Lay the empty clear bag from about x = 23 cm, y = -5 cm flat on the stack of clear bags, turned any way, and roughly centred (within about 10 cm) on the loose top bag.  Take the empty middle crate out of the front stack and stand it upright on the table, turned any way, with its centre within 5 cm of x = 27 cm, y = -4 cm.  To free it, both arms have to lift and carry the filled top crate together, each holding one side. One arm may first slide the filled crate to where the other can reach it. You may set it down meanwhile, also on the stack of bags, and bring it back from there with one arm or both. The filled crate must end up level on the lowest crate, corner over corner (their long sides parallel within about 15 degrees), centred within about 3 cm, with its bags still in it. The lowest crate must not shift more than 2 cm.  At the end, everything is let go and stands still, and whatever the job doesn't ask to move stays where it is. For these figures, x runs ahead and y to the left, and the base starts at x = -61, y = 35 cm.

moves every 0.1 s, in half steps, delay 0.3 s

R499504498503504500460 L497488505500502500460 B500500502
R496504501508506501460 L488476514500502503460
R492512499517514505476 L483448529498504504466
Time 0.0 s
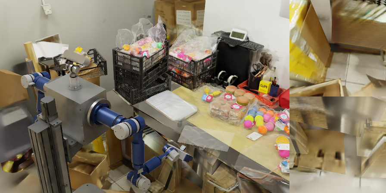C533 R569902687545569557577503436086e489850586 L415903810544568558579502439086e333850711 E500537

R489520496523522507489 L480422542498506504479
R478526489530528509495 L475398551498510504491
R473526486537534511500 L471388557497510505500
R464524480541534513500 L469382561498510507500
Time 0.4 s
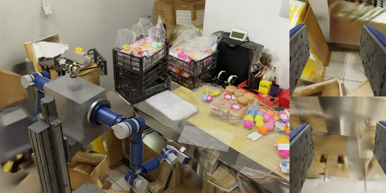C533 R569904686549565558571510430043e485850585 L414895812545570555577500436035e330849718 E500537

R457518475543532512500 L471380559497508505500
R451512470544528513500 L469380561497506505500
R445508467547526514500 L470378562497504505500
R440500461547524514500 L470378562497500505500
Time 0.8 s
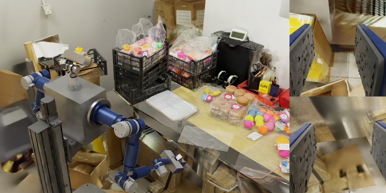C533 R563909682559552562550536422040e473849580 L410873822547573549572500430030e324841739 E500537

R433492461547520514500 L472376561498498504500
R426484459548516512500 L470376562498494504500
R421478456550516514500 L469376561495492504500
R417470454550512514500 L471376559495490504500
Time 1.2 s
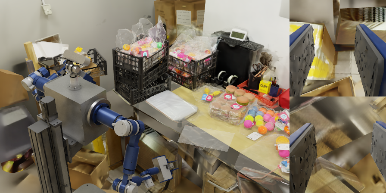C533 R551911675566537565529567432040e472846568 L405848833546577544569500428030e324827759 E500537

R414462454550510514500 L471376559498486504500
R413458452548508515500 L471376559498484504500
R410454452548506515500 L469374561495484504500
R423458459540502511500 L471386554497486503500
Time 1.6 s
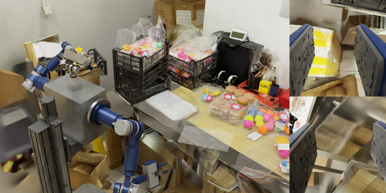C533 R534905665571519568514591460040e472843559 L399823845542580544573500431030e329809775 E500537

R438464468533502509500 L475398546498488501500
R459474481522502505500 L482432532498490501500
R473482491512500503500 L486454521500494500500
R489490496507500502500 L489480512
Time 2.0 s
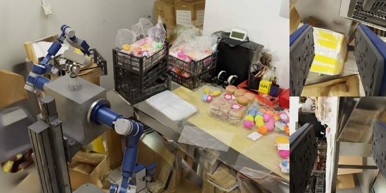C533 R518897655572505569502600491040e468840554 L394799856535582545579499439030e335788784 E500537

R496496501 L492492506
R498496501 L493500503
R498496501 L493500503
R498496501 L495500504
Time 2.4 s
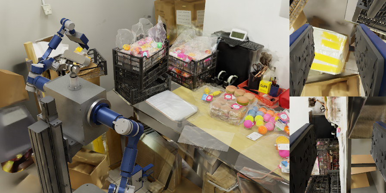C533 R513895652572501569500600499040e467839554 L393791859533583545581499442030e338779786 E500537

R500496503
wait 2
B505501500
B510501499
B514502499
B518502500
B519503500
B519503500
B519503500
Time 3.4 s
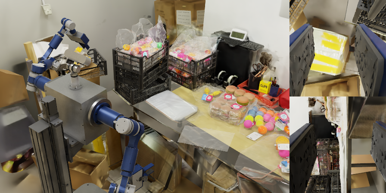C533 R514895654572501569500600499040e468839556 L394791861533583545581499442030e339779787 E500537

B519503500
B519503500
B519503500
B519503500
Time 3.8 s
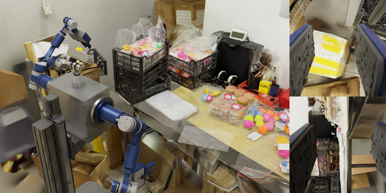C533 R517895658572501569500600499040e470839560 L397791865533583545581499442030e342779792 E500537

B519503499
B519503500
B519503500
B519503500
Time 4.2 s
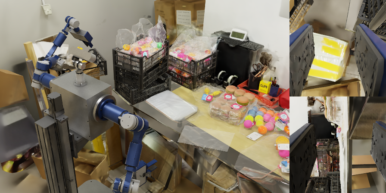C533 R519895662572501569500600499040e473839564 L399791870533583545581499442030e344779796 E500537

B519503500
B520502500
B520502500
B520502499
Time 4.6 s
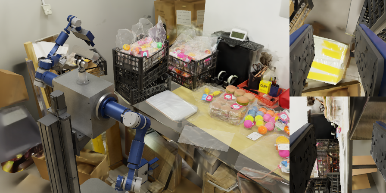C533 R522895667572501569500600499040e476839568 L402791874533583545581499442030e347779800 E500537

B519503500
B519503500
B519503500
B519503500
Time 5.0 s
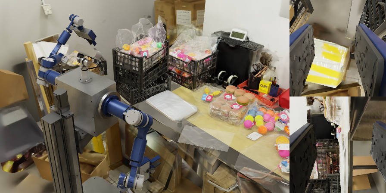C533 R525895671572501569500600499040e479839573 L405791878533583545581499442030e350779804 E500537

B519503500
B519503499
B519503499
B519503500
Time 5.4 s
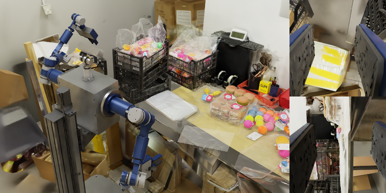C533 R528895675572501569500600499040e481839577 L407791882533583545581499442030e352779809 E500537

B519503500
B519503500
B519503500
B519503500
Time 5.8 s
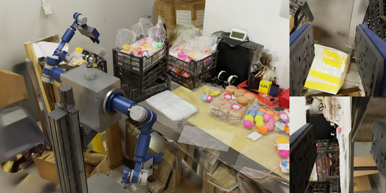C533 R530895679572501569500600499040e484839581 L410791887533583545581499442030e355779813 E500537

B519503500
B519503500
B519503500
B519502500
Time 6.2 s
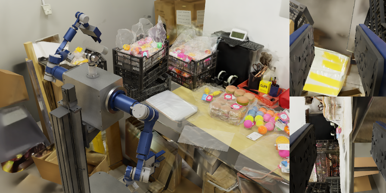C533 R533895684572501569500600499040e487839586 L413791891533583545581499442030e358779817 E500537

B519502499
B520502499
B520503500
B520503500
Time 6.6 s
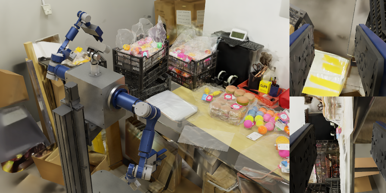C533 R536895688572501569500600499040e489839590 L415791895533583545581499442030e360779821 E500537

B519503500
B519503500
B519503500
B519503499
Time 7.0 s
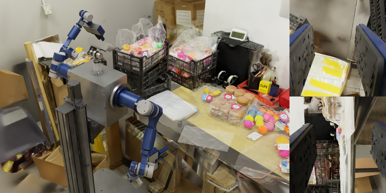C533 R539895692572501569500600499040e492839594 L418791899533583545581499442030e363779826 E500537

B519503499
B519503500
B519503500
B519503500
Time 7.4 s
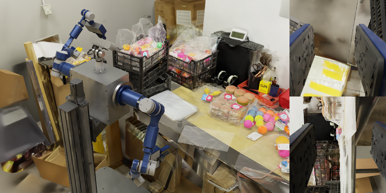C533 R541895696572501569500600499040e495839598 L421791904533583545581499442030e366779830 E500537

B519503500
B519503500
B519503500
B519503499
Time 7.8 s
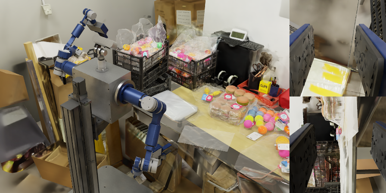C533 R544895701572501569500600499040e498839603 L424791909533583545581499442030e369779835 E500537

B519503499
B519502500
B519502500
B519502500
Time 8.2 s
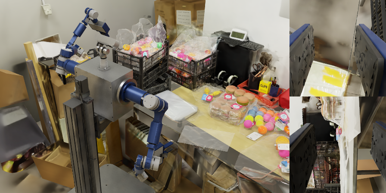C533 R547895705572501569500600499040e500839607 L427791912533583545581499442030e372779838 E500537

B520503500
B520503500
B520503499
B514502499
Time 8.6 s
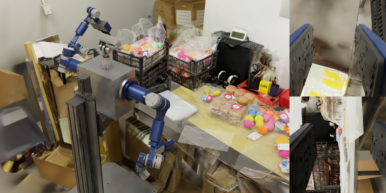C533 R549895709572501569500600499040e503839611 L429791916533583545581499442030e374779843 E500537

B509502500
hold
hold
hold
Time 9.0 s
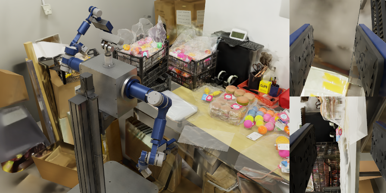C533 R552895713572501569500600499040e505839615 L432791921533583545581499442030e377779847 E500537

hold
R505508506
R510516512
R524526524
R535536534
R539526538
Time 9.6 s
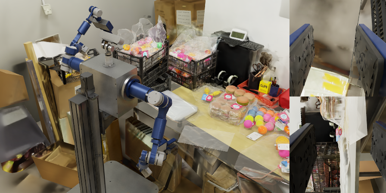C533 R553896714572500569500600500040e506840617 L432791921533583545581499442030e377779847 E500537

R536514538499500498500
R534506536
R536502535
R530500527
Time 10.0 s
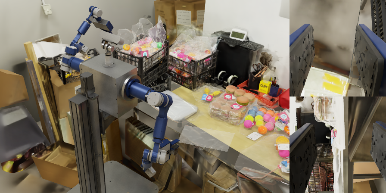C533 R559901721572501569500600499040e509844624 L432791921533583545581499442030e377779847 E500537

R521500519
R510500510502500499460
R504500502502500499460
R501500502500500500484
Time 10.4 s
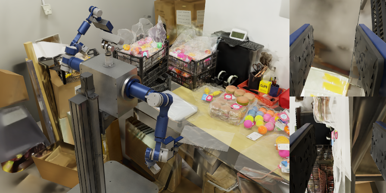C533 R566901728572500569501600499040e512846629 L432791921533583545581499442030e377779847 E500537

hold
hold
hold
hold
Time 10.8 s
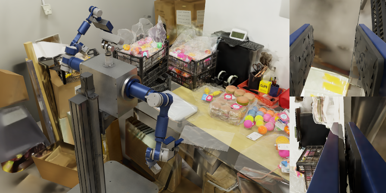C533 R567902728572500569501600500001e513846630 L432791921533583545581499442030e377779847 E500537

R497486505
R493474511
R485450523
R478430530
R483442524
R487464516
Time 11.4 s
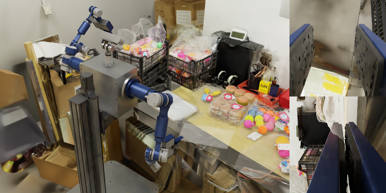C533 R566897731572500569501600499001e511845628 L432791921533583545581499442030e377779847 E500537

R493484508
R498496501
hold
hold
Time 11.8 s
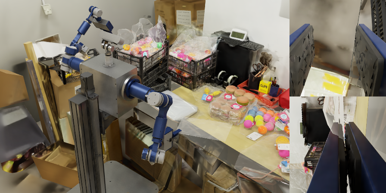C533 R563887735572499569501600500001e507844625 L432791921533583545581499442030e377779847 E500537

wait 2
R488500507500498500499
R477500513500494500499
R450498527500488500500
R426498539500484500500
R405500551500478500500
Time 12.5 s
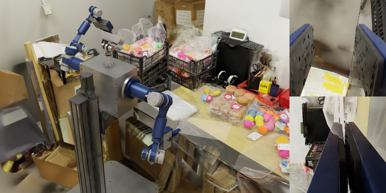C533 R561887736572500570501600500001e507844625 L432791921533583545581499442030e377779847 E500537

R393500558500474500500
R387498560500474500500
R388498562500476500500
R408498577500474500500
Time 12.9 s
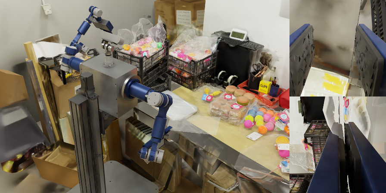C533 R544887745561500579501600500001e505844627 L432791921533583545581499442030e377779847 E500537

R425500589500474500500
R463500604500476500500
R493502616500478500500
R529502618502482499500
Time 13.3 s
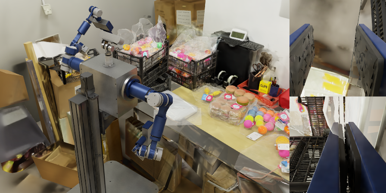C533 R523887760545501589501600499001e505846634 L432791921533583545581499442030e377779847 E500537

R544504616502484499500
R543502599502488499500
R537500581499490498500
R522512549499494498500
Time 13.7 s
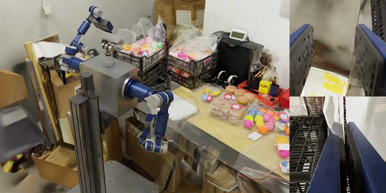C533 R523888783531501595500600499001e514849650 L432791921533583545581499442030e377779847 E500537

R511524527
R504526512
R501522504
R498512501
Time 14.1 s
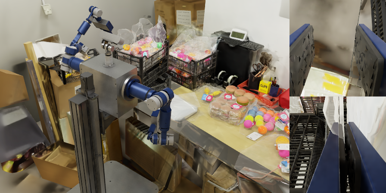C533 R530891797526501597501600499001e523848665 L432791921533583545581499442030e377779847 E500537

R498506501
hold
hold
hold
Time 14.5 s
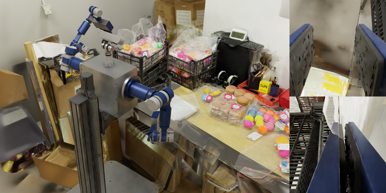C533 R530894799526500597501600500001e523847670 L432791921533583545581499442030e377779847 E500537

hold
R500500500500498500530
R502500499500498500530
R496498485500500500512
R493498472
R486502444
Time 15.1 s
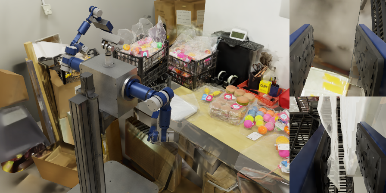C533 R530894799525500597500600499024e523847669 L432791921533583545581499442030e377779847 E500537

R480502421
R483492424498494501500
R488478438497488500500
R497448461492472496500
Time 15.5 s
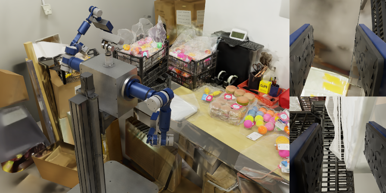C533 R528894791525500597501600500030e523849660 L432791921533583545581499442030e377779847 E500537

R505422481489460496500
R512392493484460487508
R513378500478462479508
R510372512476470470500
